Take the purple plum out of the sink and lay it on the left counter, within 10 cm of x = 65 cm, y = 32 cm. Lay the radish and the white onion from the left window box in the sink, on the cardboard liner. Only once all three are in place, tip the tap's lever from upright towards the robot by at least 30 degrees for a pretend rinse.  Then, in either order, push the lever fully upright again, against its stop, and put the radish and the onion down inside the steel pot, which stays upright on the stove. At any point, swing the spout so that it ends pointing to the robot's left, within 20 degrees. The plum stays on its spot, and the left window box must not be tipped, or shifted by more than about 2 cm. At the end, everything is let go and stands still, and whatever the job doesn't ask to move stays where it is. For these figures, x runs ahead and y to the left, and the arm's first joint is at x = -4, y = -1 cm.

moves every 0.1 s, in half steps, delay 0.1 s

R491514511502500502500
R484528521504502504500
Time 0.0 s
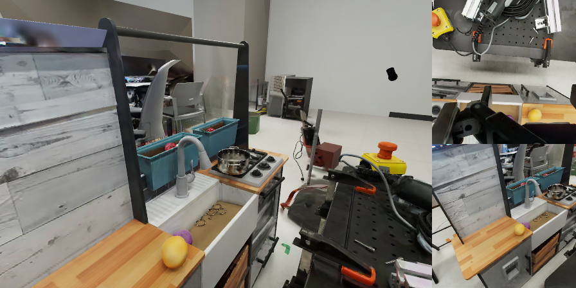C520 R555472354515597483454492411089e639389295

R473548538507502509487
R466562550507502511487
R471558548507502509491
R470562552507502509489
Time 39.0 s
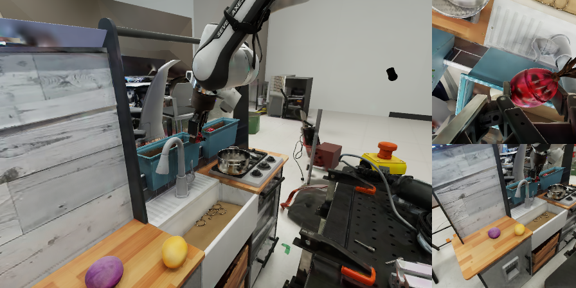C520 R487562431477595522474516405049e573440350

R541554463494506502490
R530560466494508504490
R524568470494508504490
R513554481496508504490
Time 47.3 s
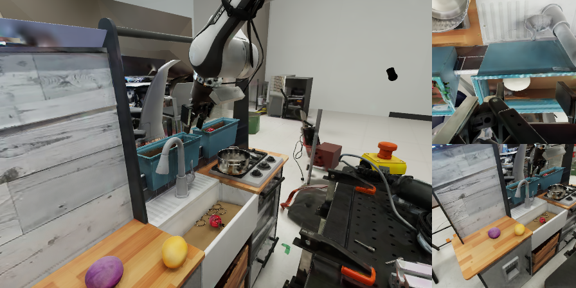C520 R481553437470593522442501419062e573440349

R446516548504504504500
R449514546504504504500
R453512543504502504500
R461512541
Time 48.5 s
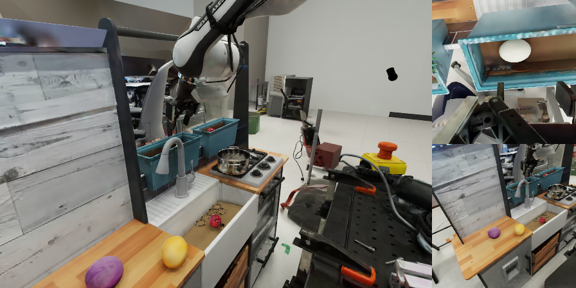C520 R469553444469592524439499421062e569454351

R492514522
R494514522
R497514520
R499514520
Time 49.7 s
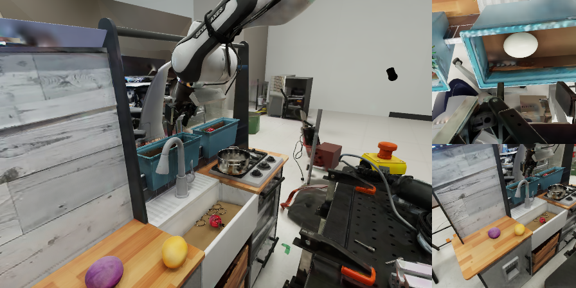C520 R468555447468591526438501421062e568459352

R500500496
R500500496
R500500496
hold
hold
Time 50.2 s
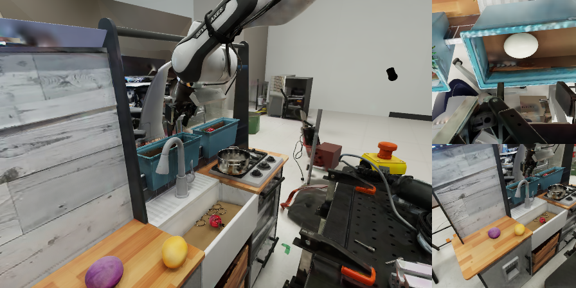C520 R468555447468591526439501421062e569459352

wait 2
R502512498
R502524498
R502546498
R500564498
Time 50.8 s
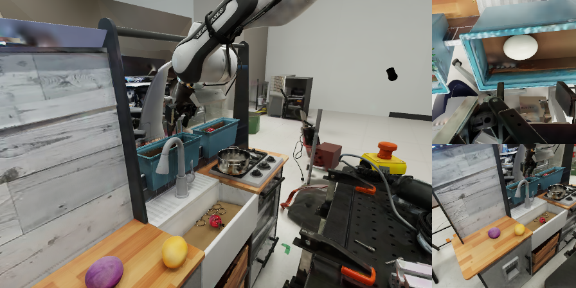C520 R469557446469592525439500421062e569460352

R498554502
R493552508
R489544511506500506500
R487538513506500506500
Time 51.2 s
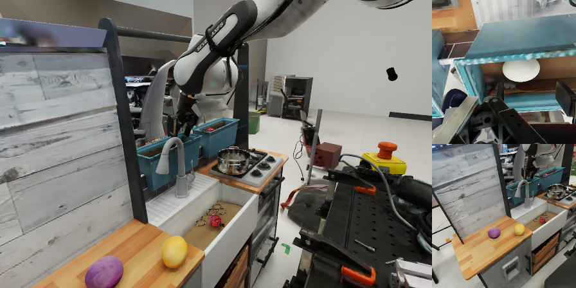C520 R470564445470593523439500421062e568464353

R485534513508500507500
R485530515508500507500
R485526515508500507500
R485520515508500507500
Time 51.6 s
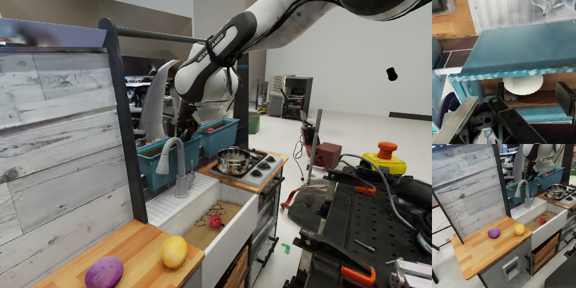C520 R470570445470593523439500421062e568469353

R485518515508500507500
R485516513506500506500
R485518513506500506500
R485518511506500506500
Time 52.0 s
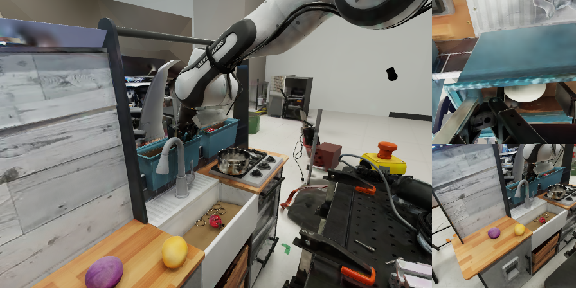C520 R470573445470592523439500421062e569472353

R487514511506500504500
R487508511506500504500
R487504509506500504500
R489502509506500504500
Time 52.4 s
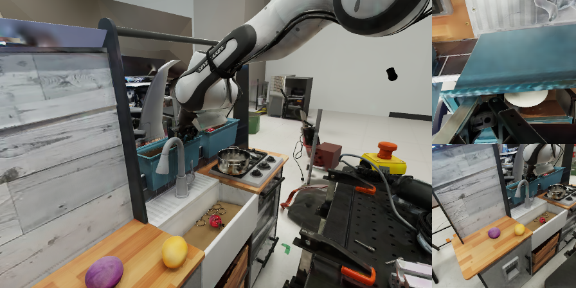C520 R470574445469592523439500421062e569475353

R489502509506500504500
R489502507506500504500
R491502507506500504500
R494502506
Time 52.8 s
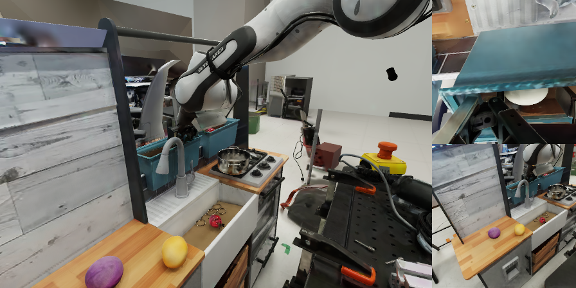C520 R469574446468592525439500421062e569476353

R496502504
hold
hold
hold
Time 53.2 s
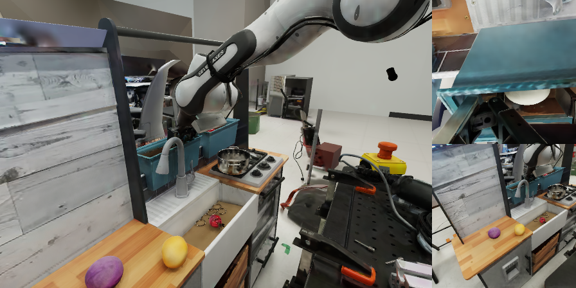C520 R468575446467591526438500421062e569477353

hold
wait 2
R500500498500500498460
R500500498500500498460
R500500498500500498460
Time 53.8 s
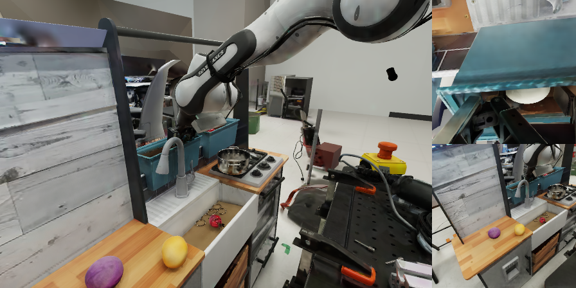C520 R468574446467591526439500421048e569477353

R502500498498500498460
R504500500498502498460
R504500500498502498460
R504500500
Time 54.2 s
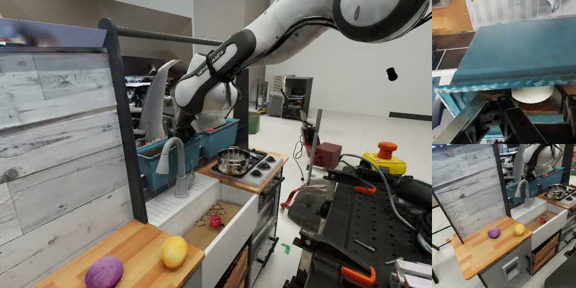C520 R468574446467591526438500421048e569477353

hold
hold
hold
R498484500500500502490
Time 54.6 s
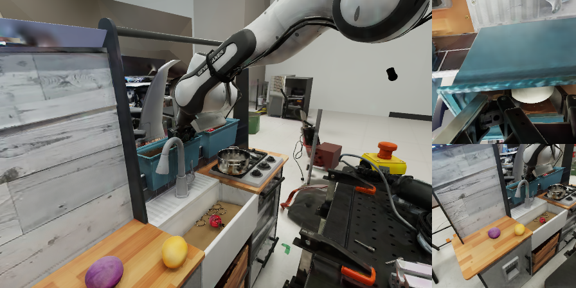C520 R468574446468591526438500421048e569477353

R496470502
R498444502
R498420500502500502490
R502406496
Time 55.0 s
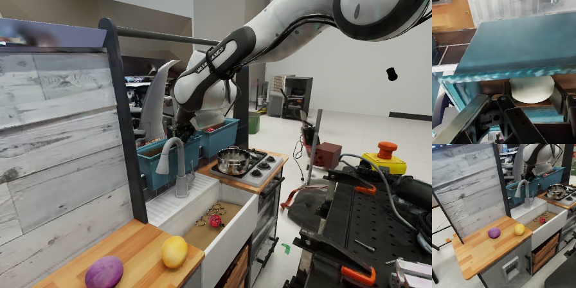C520 R467570448467590527438500422048e569474353

R511404491
R523426482
R536450476
R550474470494498496490
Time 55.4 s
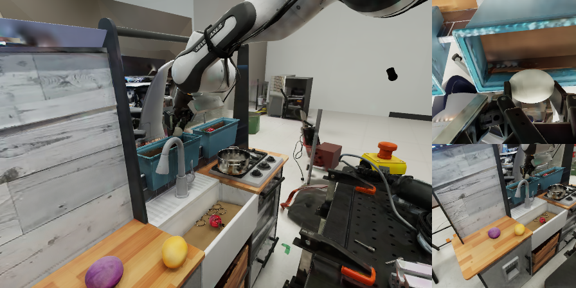C520 R466558449466590528438501422048e569465353

R561488464496496496490
R575492461496496496490
R585492456496494498490
R583488456496494498490
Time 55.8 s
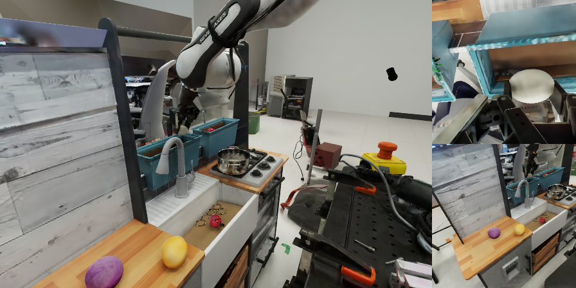C520 R472558447469591527437501422048e569457353

R575482455496494500490
R566482449496492500490
R560484446496492502490
R561500432496492502490
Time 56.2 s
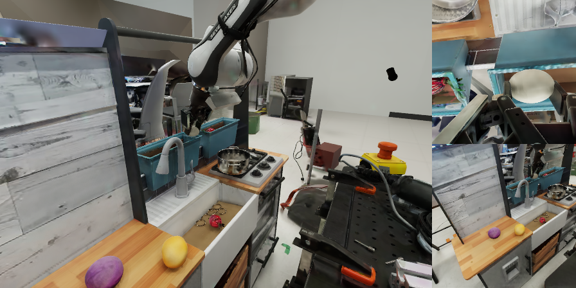C520 R483558444471592525438502422048e572447352

R566514420496492500490
R559532410496492500490
R549544403494492500490
R537546402496490500490
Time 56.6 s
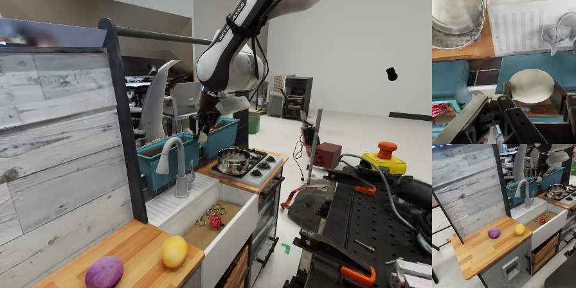C520 R490564436473594523439502421048e573442351

R525550406496490500490
R516552411498492500490
R510554413498492500490
R505538434500494500490
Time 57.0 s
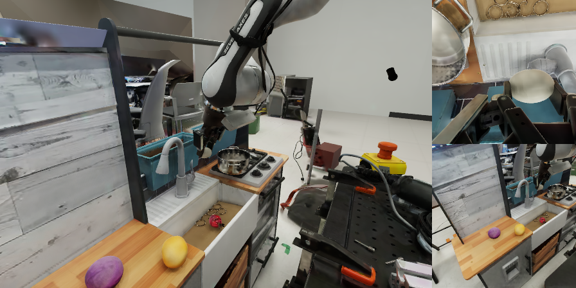C520 R493574425475595520441501419048e572442350

R500544438
R498550438500496502490
R499562432500496500490
R500548444
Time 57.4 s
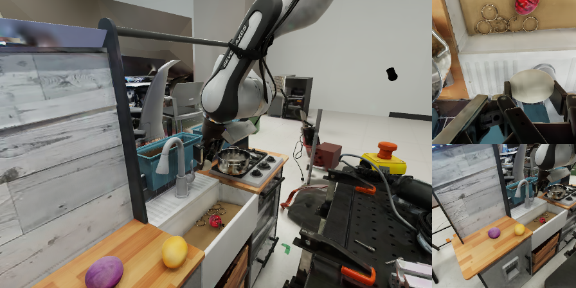C520 R493581419476596518443501418048e570444349

R498552444
R498554442500500502490
R499562436500500500490
R500546448
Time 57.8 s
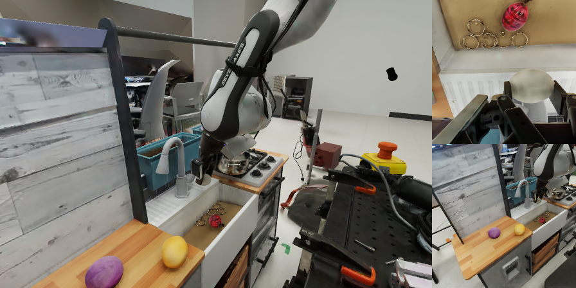C520 R493591410478596516444501417048e567449347

R496548448502500502490
R496552448502498502490
R494562441500498502490
R495548456
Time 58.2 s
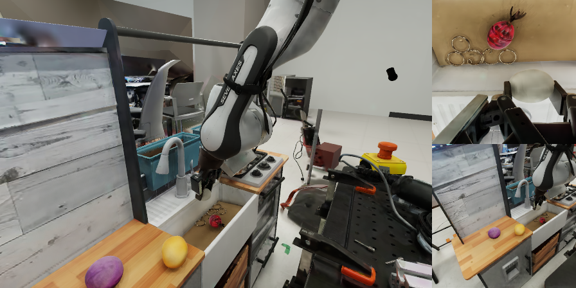C520 R493600402480597514445501416048e564454345

R491552453502500502490
R489556451502500502490
R488564443502500502490
R489548455
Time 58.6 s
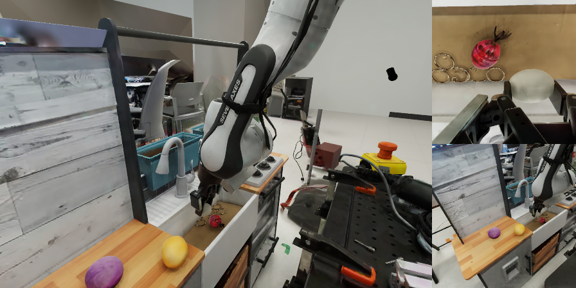C520 R493608395482598513446501416048e562460343

R491552459502500502490
R490552465
R492552467
R492540475
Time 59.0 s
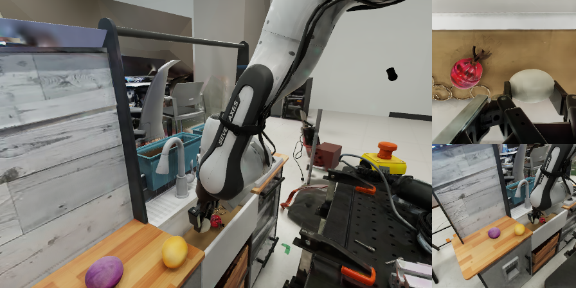C520 R493616389483598512447501415048e560465341

R493538483
R492532493
R492530497
R492526499
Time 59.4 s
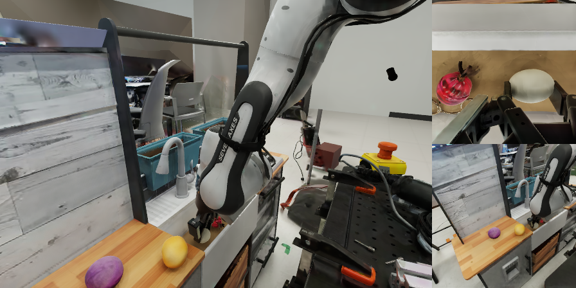C520 R493623387483598512447501415048e559471340

R492520497
R492518497
R492516495
R492516495
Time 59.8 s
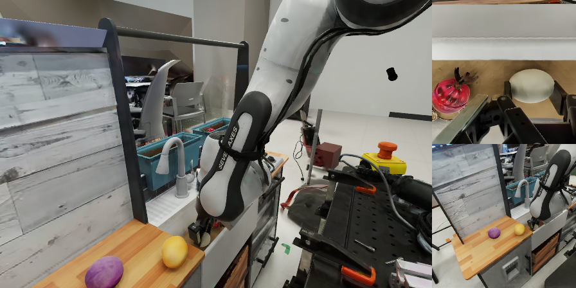C520 R492626387483598512447501415048e559475340

R494518496
R494512496
R494508496
R494502498
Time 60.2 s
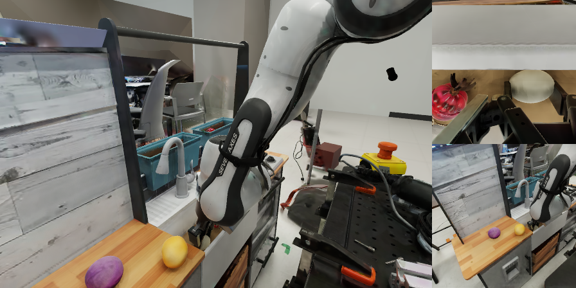C520 R492628387483598512447501415048e559477340

R496500496
R496500496
R498500494
R498500494
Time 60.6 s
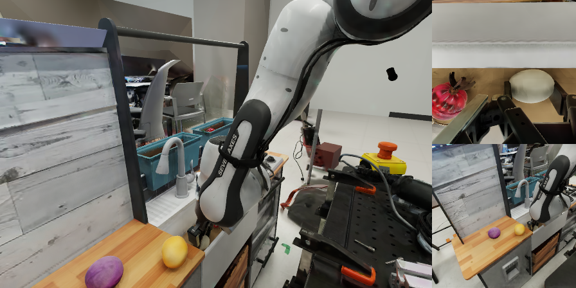C520 R492628387482598513446501416048e559478339

R500500494
R502498494
R504498496
R506498496
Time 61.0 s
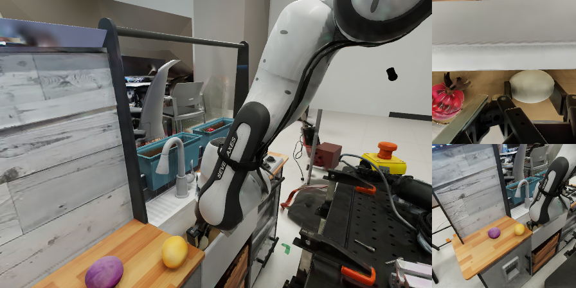C520 R491628387481597514446501416048e559478339

R506498498
R506498498
R506498498
R506498498
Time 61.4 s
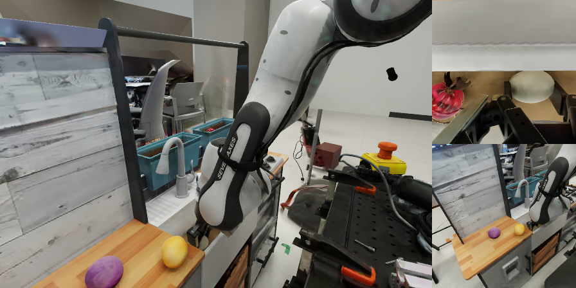C520 R491628387480597514446501416048e559478339

R506498496498500498514
R506498496498500498513
R504498498498500498513
R500496500498500498507
